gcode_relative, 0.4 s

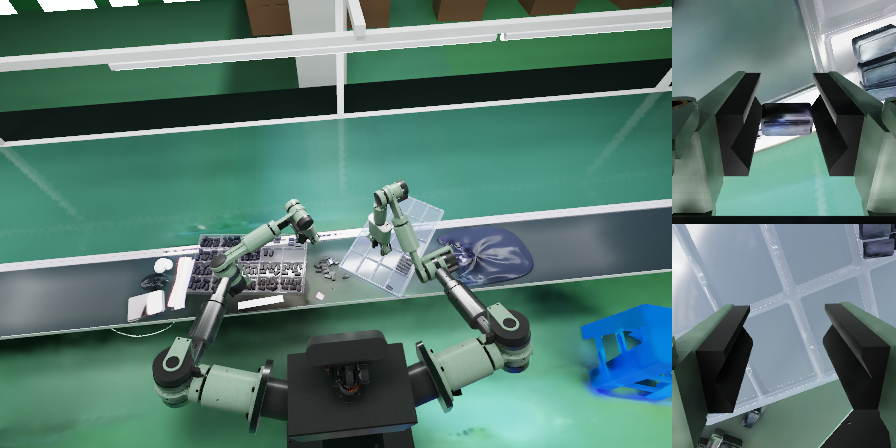R 516 -191 126, 0 -7 -100, -83 -56 4, 37. L 624 93 71, 17 -11 -98, 44 90 -2, 25. Camera -186 23 1361, 56 -3 -83, -10 -100 -3

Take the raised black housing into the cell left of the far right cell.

T1 G91 G1 X0.0 Y0.0 Z0.0 A0.0 B0.0 C0.0 S37.6
T2 G91 G1 X24.7 Y181.7 Z-20.9 A4.8 B6.5 C19.4 S21.0
